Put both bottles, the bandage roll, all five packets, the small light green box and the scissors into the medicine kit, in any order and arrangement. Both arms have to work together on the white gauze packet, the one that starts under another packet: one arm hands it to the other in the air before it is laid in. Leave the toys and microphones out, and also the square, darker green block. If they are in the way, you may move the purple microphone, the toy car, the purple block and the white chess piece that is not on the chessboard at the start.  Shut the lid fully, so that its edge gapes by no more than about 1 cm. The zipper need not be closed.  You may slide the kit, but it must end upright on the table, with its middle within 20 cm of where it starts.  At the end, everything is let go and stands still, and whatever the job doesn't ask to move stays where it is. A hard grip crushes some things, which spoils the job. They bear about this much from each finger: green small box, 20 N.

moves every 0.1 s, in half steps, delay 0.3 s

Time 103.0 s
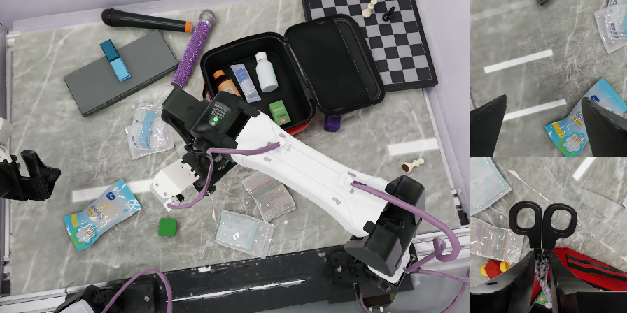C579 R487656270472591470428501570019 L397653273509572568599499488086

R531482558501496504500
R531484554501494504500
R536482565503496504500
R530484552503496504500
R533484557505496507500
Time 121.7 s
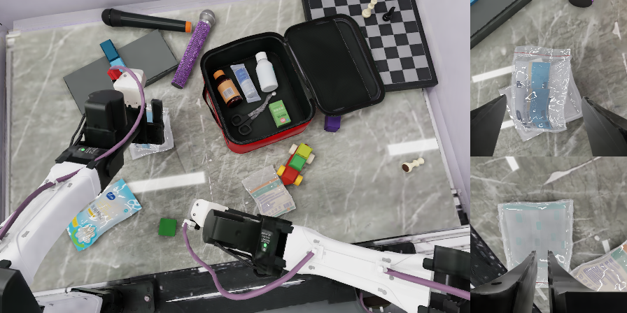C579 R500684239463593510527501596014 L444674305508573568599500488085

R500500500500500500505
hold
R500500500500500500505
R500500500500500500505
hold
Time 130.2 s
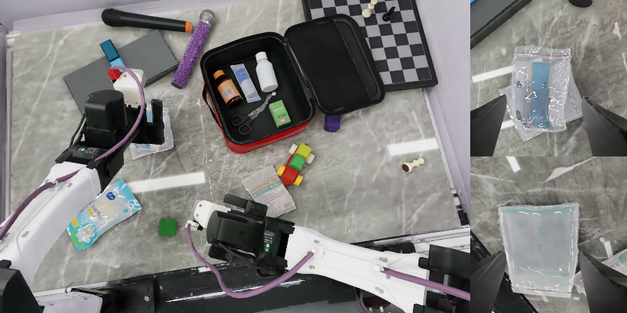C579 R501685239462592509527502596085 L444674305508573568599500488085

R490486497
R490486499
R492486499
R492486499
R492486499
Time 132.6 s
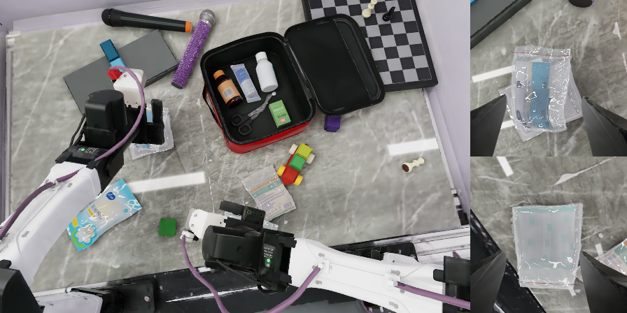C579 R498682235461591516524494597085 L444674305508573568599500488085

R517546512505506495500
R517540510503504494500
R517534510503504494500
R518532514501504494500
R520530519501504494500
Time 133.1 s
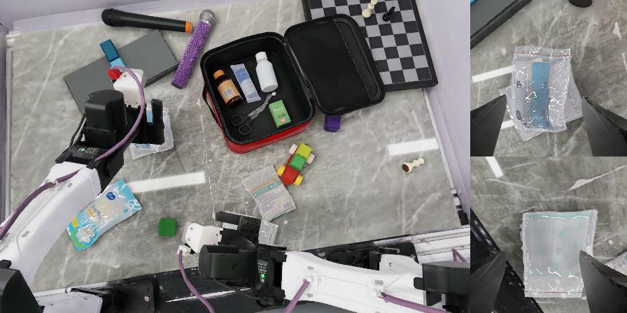C579 R497685233461590521523488597085 L444674305508573568599500488085

R523532523501504494500
R525532523501502492500
R525530523501500492500
R523528523501498492500
R522528517501496494500
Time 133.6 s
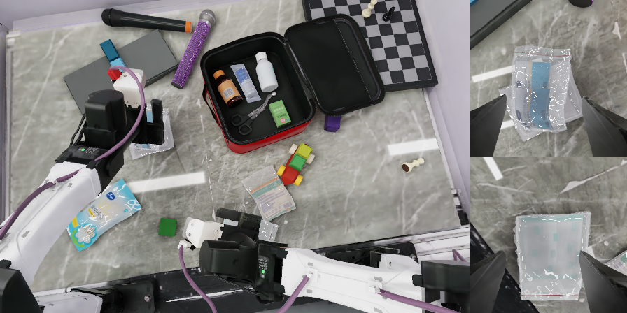C579 R497685236461589522525488596085 L444674305508573568599500488085

R519532510499496494500
R520536505495496495500
R516538502488496498500
R518542502482496500500
R516540498480496499500
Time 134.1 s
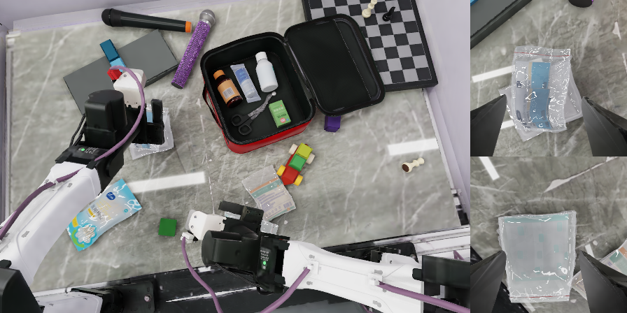C579 R498686239462589523526486596085 L444674305508573568599500488085

R515538496478494499500
R513534492484494498500
R513534490488494496500
R515534490493494495495
R517534490493494493495
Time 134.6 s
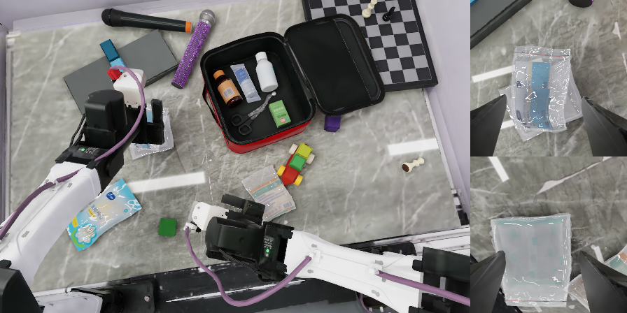C579 R499687241459590517528494596085 L444674305508573568599500488085

R519534490495494493490
R517528494495496493490
R519526496497498492490
R520524499499498490490
R522524501501500490490
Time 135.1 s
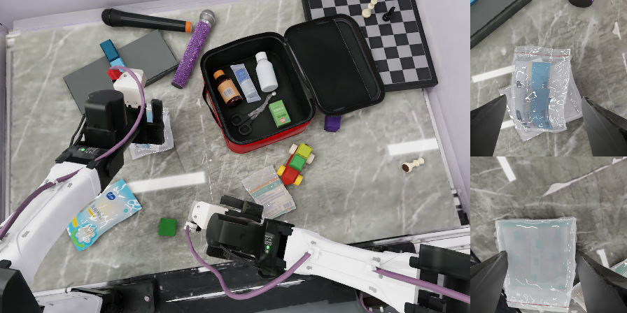C579 R498688240457589513526499597077 L444674305508573568599500488085

R522522501501500490495
R522524501501500490490
R522524501501500490495
R522524501501500490495
R524524501502500488495
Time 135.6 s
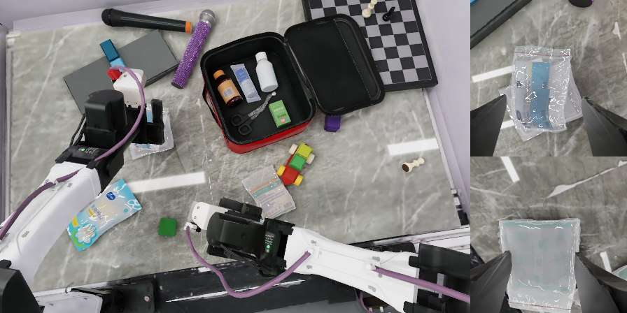C579 R498688240456589511525500597071 L444674305508573568599500488085

R524524501502500488505
R524524501502500488500
R524524501502500488500
R524524501502500488500
R524524501502500488500
R524524501502500488500
R524524501502500488500
R524524501502500488500
R524524501502500488500
R524524501502500488500
R524524501502500488500
R524522501502500488500
R524514501502500488516
R524504501502500488516
R524486501502500488513
R524468499502500488500
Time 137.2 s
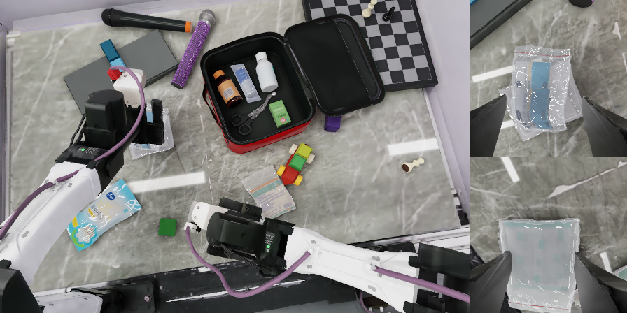C579 R497688240456589511525500597071 L444674305508573568599500488085

R522458487508500487500
R519450476518500488500
R505452476523502495500
R493456479524504499500
R489462493524508501500
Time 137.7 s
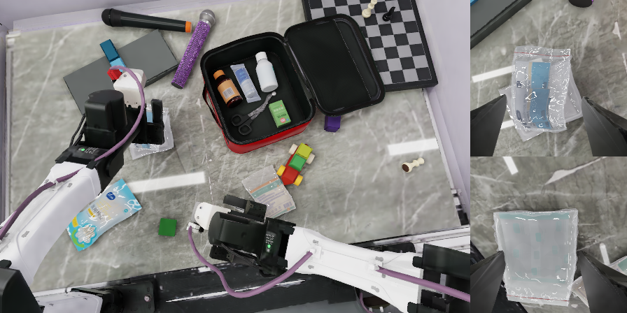C579 R501688239462592511524499597085 L444674305508573568599500488085

R487466504520510503500
R487466510516510504500
R487470510509510505500
R487470510507508505500
R485472508505508505500
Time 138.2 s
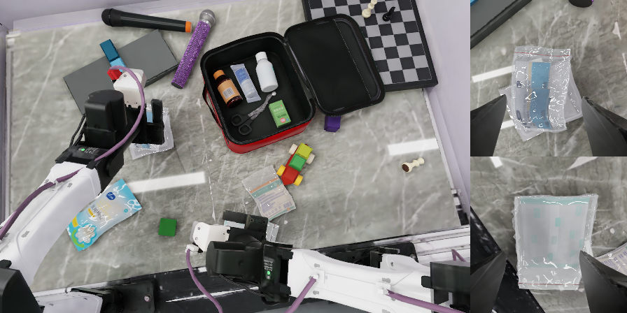C579 R502686234465592519521488597085 L444674305508573568599500488085

R485472506505506505500
R485474504505506507500
R494484503503504504500
R500490502
R500494502
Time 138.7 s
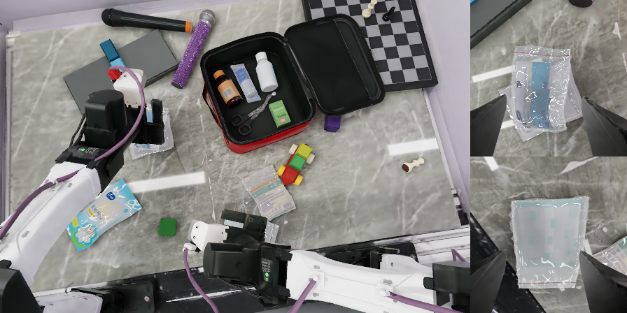C579 R501684235465591522523486596085 L444674305508573568599500488085

R500496500
hold
hold
hold
hold
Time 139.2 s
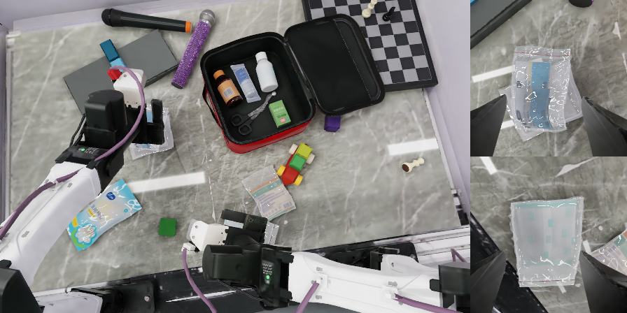C579 R501682235464590524525485596085 L444674305508573568599500488085

hold
R498514498
R499526496
R499532496
R501540496
R506544497
R510546497499500494500
R510538497499500494500
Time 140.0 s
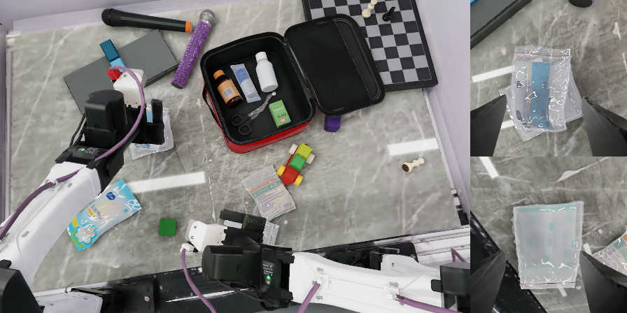C579 R499682235462589524525485596085 L444674305508573568599500488085

R510532499
R512530504
R515530508499500494500
R517530512499498494500
R518530516499498492500
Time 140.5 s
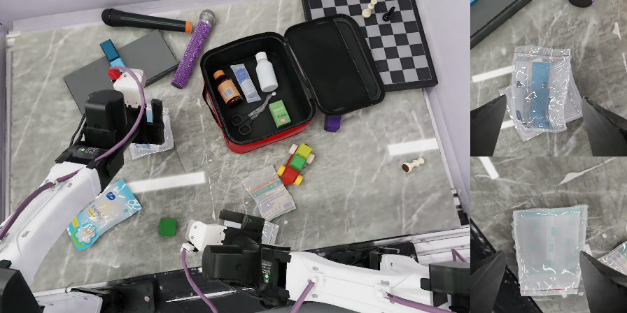C579 R499684235461589524525485596085 L444674305508573568599500488085

R518528520499498494500
R518526518499498494500
R517528512497496494500
R515528508493494495500
R514530504488494496500
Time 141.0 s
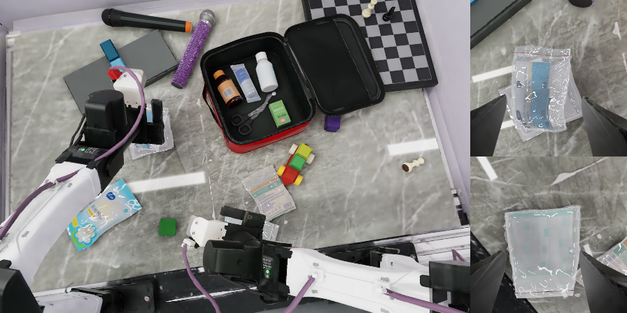C579 R499685237462589525527485595085 L444674305508573568599500488085

R514532502482494498500
R512532498478494499500
R511532495476494501500
R509532493478494501500
R509532489478492501500
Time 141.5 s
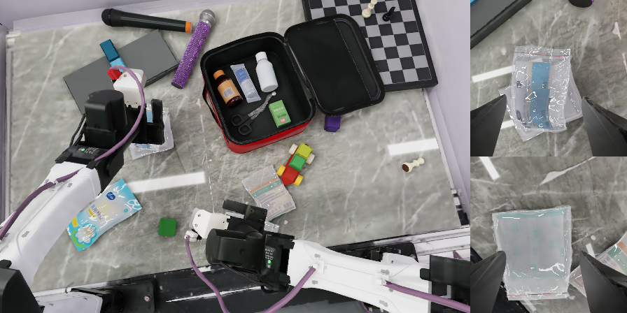C579 R500686240462590522527488595085 L444674305508573568599500488085

R508530487484492500500
R507528489488492498500
R509526489490494497500
R509526491493494495500
R511526491493494495500
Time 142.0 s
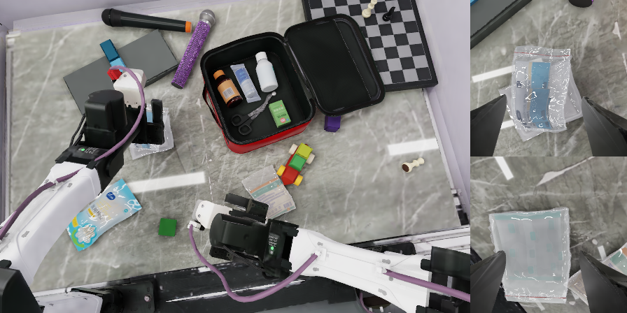C579 R501687241459590515528497596085 L444674305508573568599500488085

R511524493495496495500
R509516495
R510514497
R512512500
R512510500501500494500
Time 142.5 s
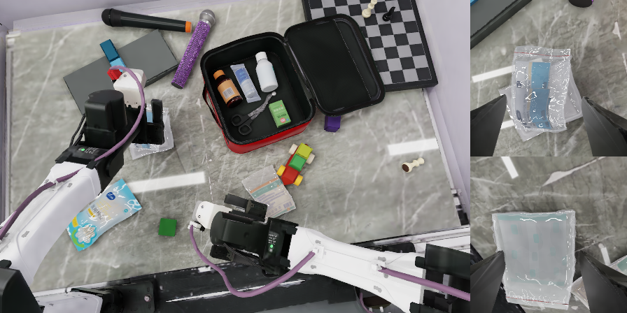C579 R500688240458590511526500597085 L444674305508573568599500488085

R512510500501500494500
R512510500501500494500
R512510498501500494500
R512508498501500494500
R512508498501500494500
R512508500501500494500
R512508500501500494500
R516504498495500495500
R518500498488500496500
R519496496484500498500
R517494496480498499500
R515494492484500498500
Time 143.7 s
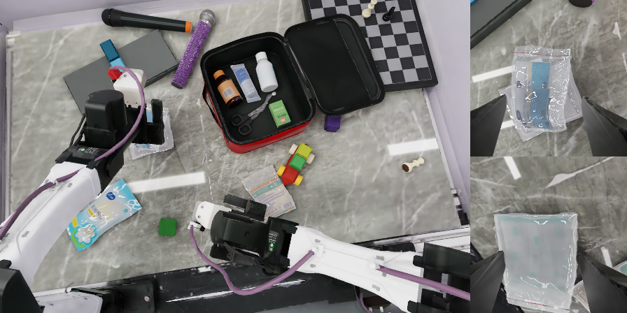C579 R500689239457590509525502597085 L444674305508573568599500488085

R514496488488500496500
R512498483493502495500
R511498479495502495500
R509498475495502495500
R510498473495502495500
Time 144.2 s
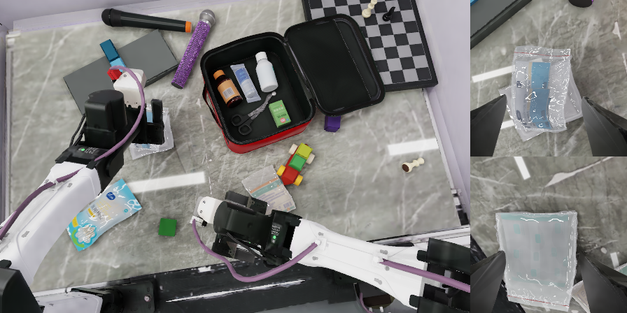C579 R500688240455589503524508597085 L444674305508573568599500488085

R510500473497502494500
R510500473499502494500
R509502475503504492500
R509504477505504493500
R509504481507506493500
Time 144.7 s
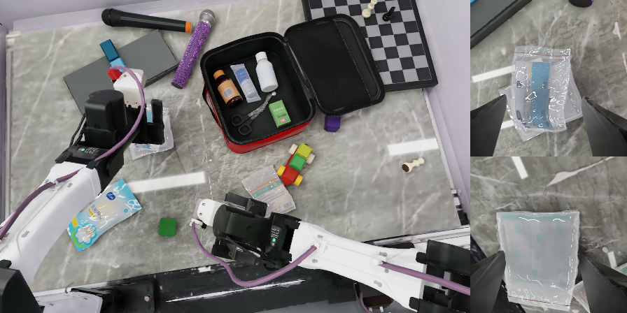C579 R500689239456590505524506597085 L444674305508573568599500488085

R506502485509506493500
R507500491505508495500
R500500500500500500500
R500500500
hold
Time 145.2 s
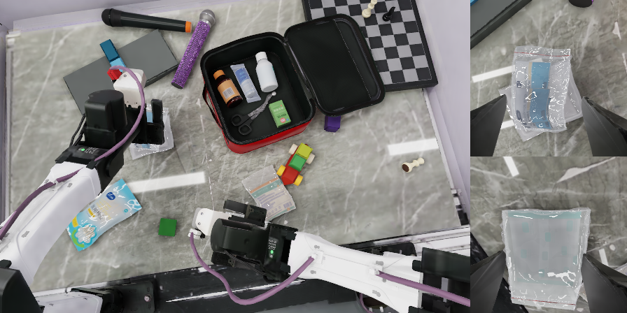C579 R501689237458590510522500597085 L444674305508573568599500488085

hold
hold
hold
hold
hold
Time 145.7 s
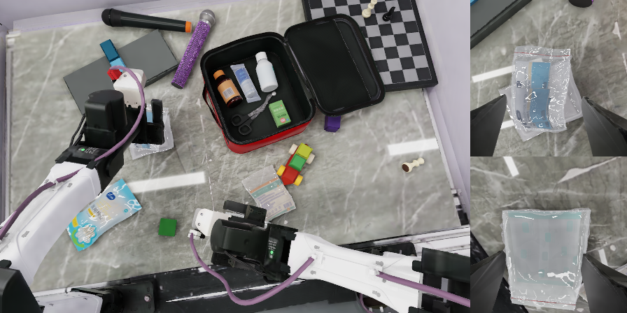C579 R500689237458590510522500598085 L444674305508573568599500488085

hold
hold
R500502500
R500502500500502500495
R500502500500502500495
R500502500500502500494
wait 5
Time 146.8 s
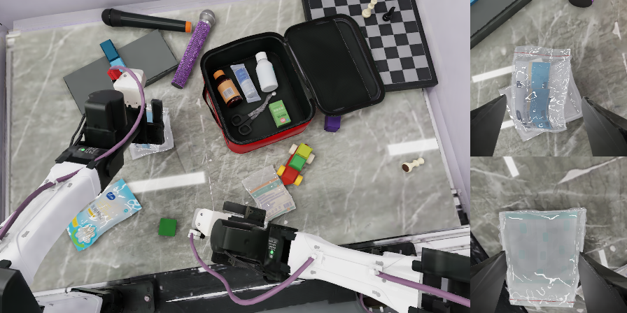C579 R500689237458590510522500598080 L444674305508573568599500488085

R502502498500500498495
R502502498500500498495
hold
R502502498500500498507
hold
R502502498500502498505
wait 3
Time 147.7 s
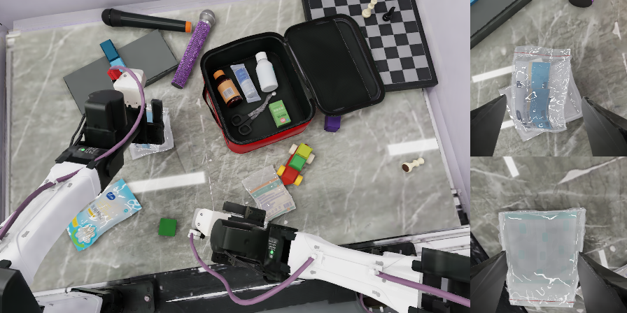C579 R500689237458590510522500598078 L444674305508573568599500488085

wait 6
R502498498
R502496498
R502486498
R502478498
R502460498
R500442500
R498408500
R490374501501500506500
R475380505502500514500
R471404504504500517500
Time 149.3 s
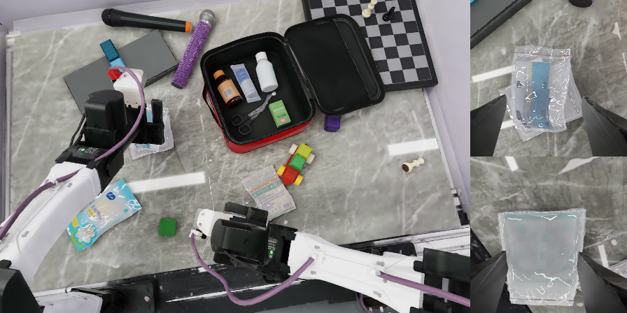C579 R503689236463592509522500598078 L444674305508573568599500488085

R481440504502500512500
R486458502501502508500
R477456503502500512500
R471456504502500514500
R471456506504500515500
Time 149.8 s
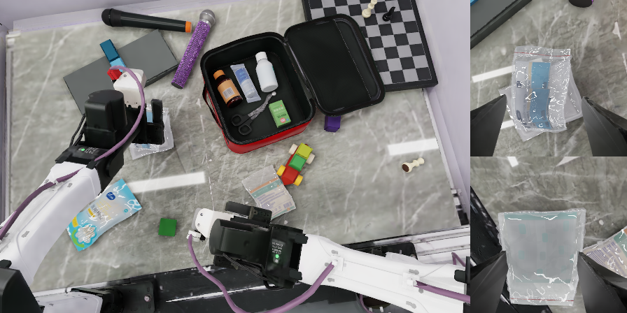C579 R504679236464593508522500598078 L444674305508573568599500488085

R475464505502502514500
R486478502501502508500
R496494499
hold
R500504500
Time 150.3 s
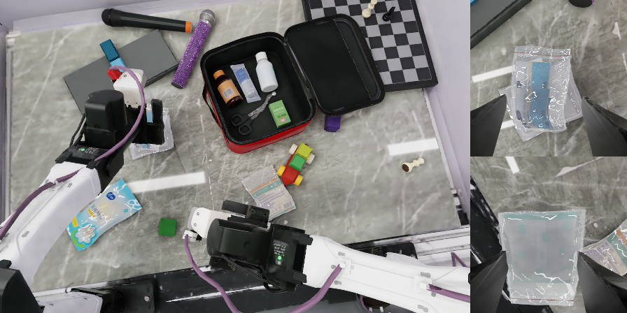C579 R501674237459591509522500598078 L444674305508573568599500488085

R500504500
R500504500
R500504500
R500504500
R500504500
R500504500
R500504500
R502504500
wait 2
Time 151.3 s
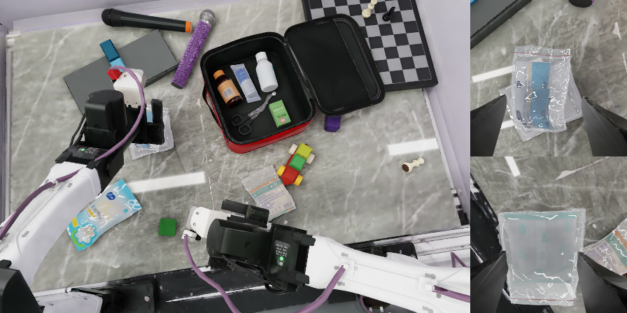C579 R500673237458590510523500597078 L444674305508573568599500488085

hold
R503484523500492500500 L494518499500504500500
R504466547498486500500 L490534497500508500500
R505450567496480499500 L484552496500510500500
R507442571494474499500 L487562494498510500500
R512448564492468497500 L494564497498508500500
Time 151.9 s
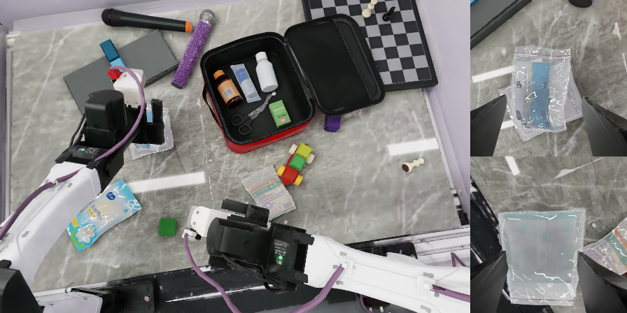C579 R501673238459591510523500597078 L444674305508572569599500488085

R517456555491464495500 L502556500500508500500
R519464555489462495500 L504542502502506500500
R521468557489462495500 L504534502502506500500
R519470559488462496500 L502528502
R518478561488462496500 L502520502
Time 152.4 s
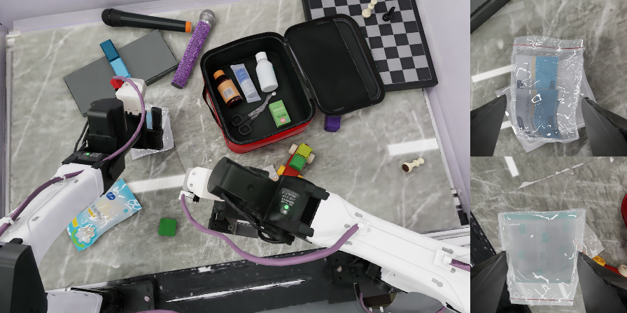C579 R500661255457590505516502599078 L442683304509573567599500486085

R516482563488462496500 L502518498
R516488561486462498500 L502516496
R516494563486462498500 L503516494
R518498563486462498500 L501516494
R516500561486462500500 L501516492
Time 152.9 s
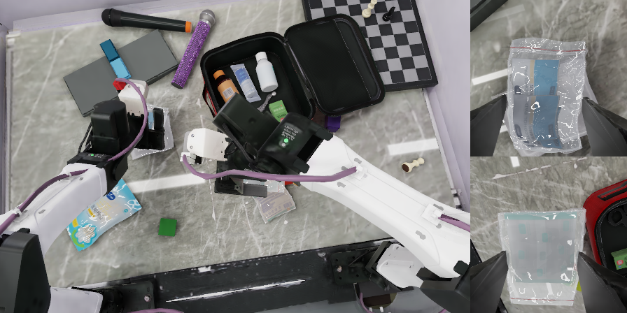C579 R502655272459591496502505600078 L442685305510572569599500486085

R516502561486464500500 L501516494496504499495
R516502561486464502500 L501512496498502500495
R515502558486466502500 L500504500500502500490
R515506556491464505500 L498500500500500500490
R517512555495464509500 L498500498500500500490
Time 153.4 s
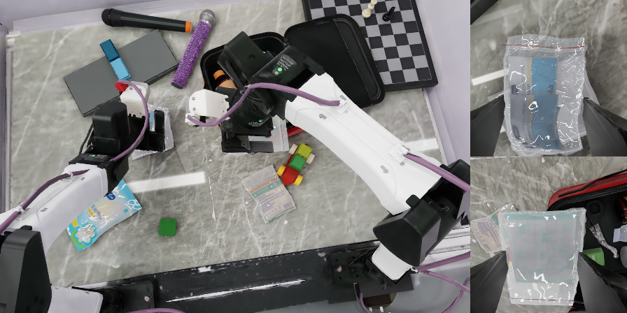C579 R504654291461591487487508599078 L442687304511573568599500484083

R516516546497464510500 L496500498498498500490
R512540530491472507500 L498500498498498500490
R506564515486478502500 L498500498498498500490
R503568494482484498500 L498500498498500500495
R498576488480488497500 L498490498498500500495
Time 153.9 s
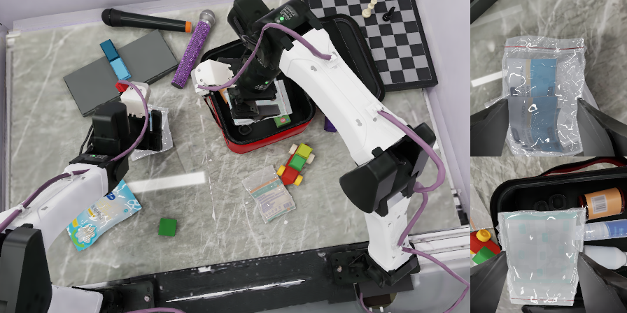C579 R506656308461591484473505596078 L442687304512572568599500483071

R498576486482492498500 L498478498498500500495
R496564485484494498500 L500474498498500500505
R496574485488496500500 L500454498
R498580484488496500500 L500440500
R498578484490496503500 L501428504
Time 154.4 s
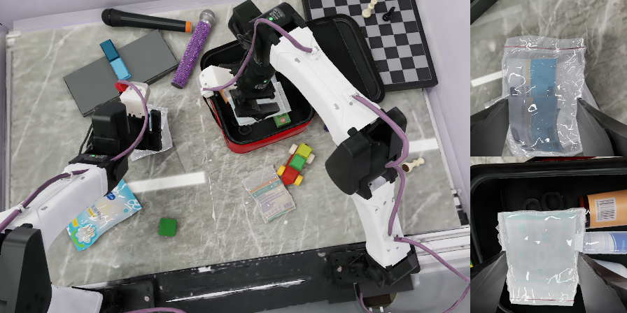C579 R507669311466591476467513594078 L442687304512573568599500483070

R493552489493496505500 L503430510508500499500
R493532491495496505500 L502428514508500499500
R493520489495496505500 L502434512508500499500
R496516487495496505500 L502434514508500499500
R498516484493496505500 L504432517510500499500
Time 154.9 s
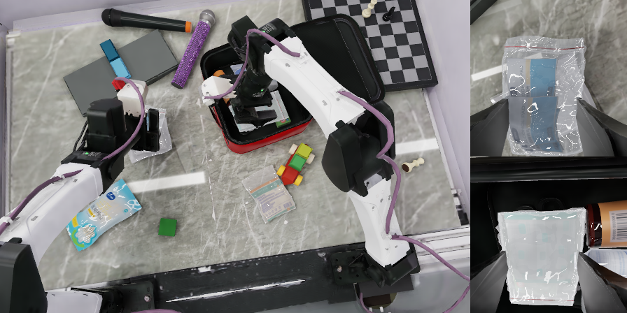C579 R507680310468591473468516593078 L442683302511575565599500483070

R498514484494496503500 L504434517510500499500
R498506484494496503500 L504436517510500499500
R497498490496498503500 L502438514510498499500
R497498490 L502438514510500499500
R499498492 L504440515510500499500
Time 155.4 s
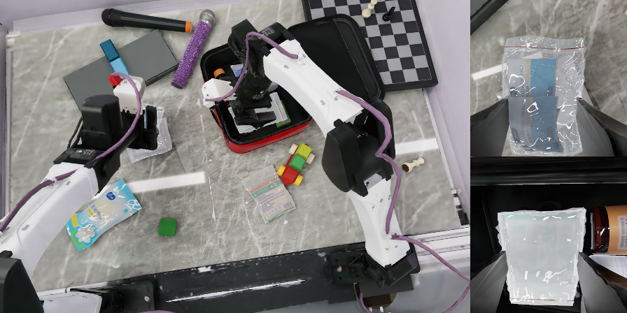C579 R507683310467590472467516593078 L442678302511576564599500483070

R499498494498500502514 L504444517510500499500
R501496496498500500508 L504450517510500499500
R500496498500500500507 L504454515510500499500
R500494502 L504454515510498499500
R502494502 L504454517512498500500
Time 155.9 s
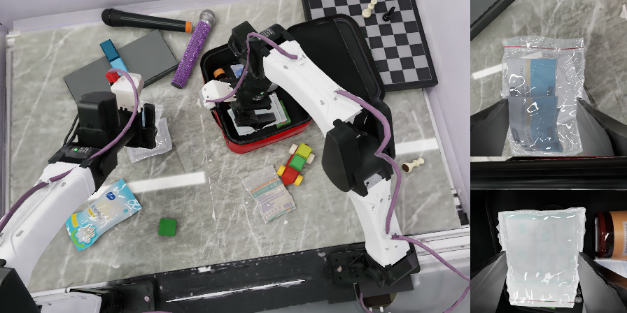C579 R507683309466589470465518592081 L442676302511576564599500483070

R502494502 L504458517512498500500
R502494502 L500470512508498499500
R502494502 L499490506
R502494502
R502494502 L500508498
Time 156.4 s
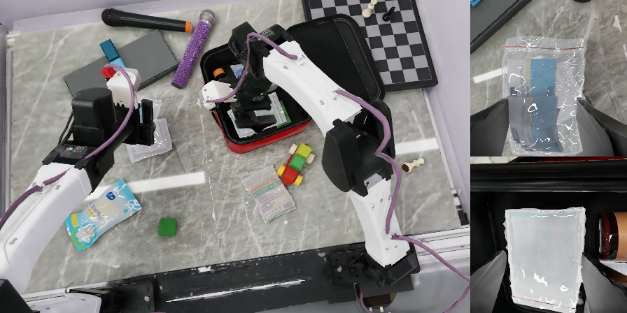C579 R507683308466589470465518592084 L442670304511573567599500483070

R502494502 L500510498
R502494502 L500508498
R500494502 L500508498
R502494502 L500508498
R500496502 L500508498
R500496502 L500508498
R500496502 L500508498
R500496502 L500508498
R500496502 L500506498
R500496502 L500506498
R500496502 L500506498
R500496502 L500506500
R498496502
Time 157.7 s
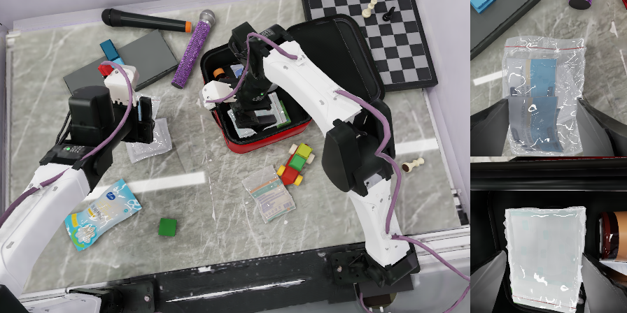C579 R507683308466589470466518592084 L442669304511573568599500484070

hold
hold
hold
hold
hold
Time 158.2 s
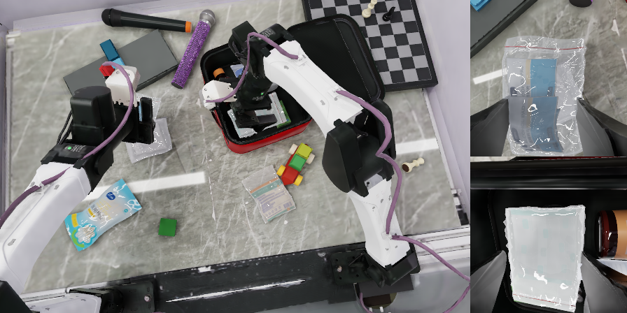C579 R507683309466589470465518592084 L442670304511573567599500484070

R500470500
R500440500
R500434500
R503426494502500502500
R510430485501500504500
R510438483
R505424491509500509500
R501416496513500512500
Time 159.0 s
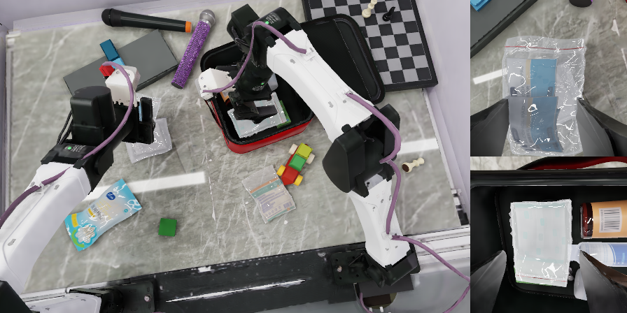C579 R506672311464589474465513593084 L442670304511573567599500484070

R501432496511500511500
R501428492512500514500
R501428492512500514500
R501440490510500513500
R505454476497512508500
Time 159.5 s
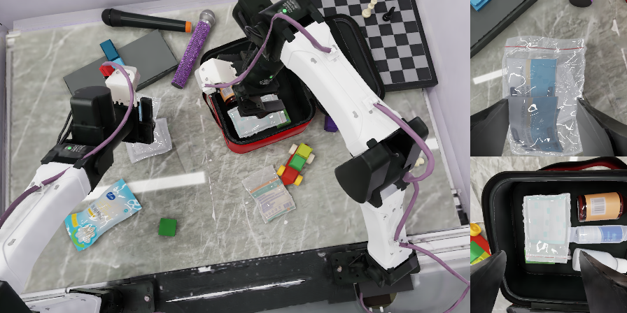C579 R506656309459589481465504593084 L442670304511573567599500484070

R507472463486522502500
R511496449474532495500 L522476503500512500500
R512512441471536490500 L542454505500524502500
R509516445471536490500 L556440507500532502500
R507516442479538493500 L572434507498540504500
